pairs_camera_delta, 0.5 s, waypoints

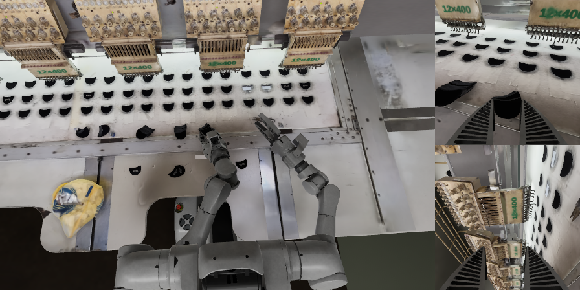R 180 -103 1178, -62 -75 24, -8 36 93, 65. L -49 -60 1293, -27 -52 81, 94 -31 11, 46. Camera 1214, 0 -35 -94

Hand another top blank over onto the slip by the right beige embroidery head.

R: grip=+1 | L: position x=+1 y=-16 z=-33 rotation rx=+1.1 ry=+5.8 rz=-0.8 grip=-3
